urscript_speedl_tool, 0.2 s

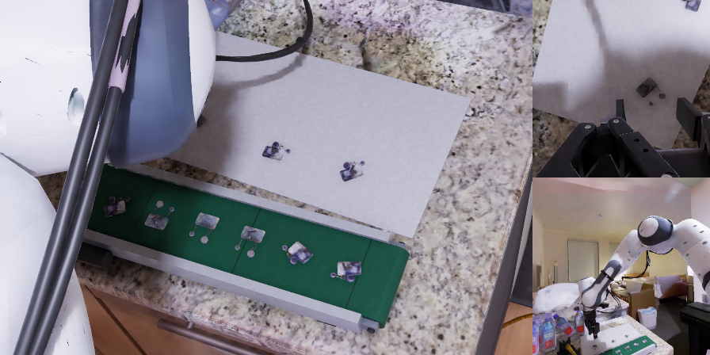R -236 791 636, 13 99 1, -8 2 -100, 52. Camera 863, -14 84 52, 99 16 0

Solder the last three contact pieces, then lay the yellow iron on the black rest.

speedl(in_tool([-0.032, -0.006, -0.057, 0.13, 0.24, -0.65]), a=5)
rq_move(103)
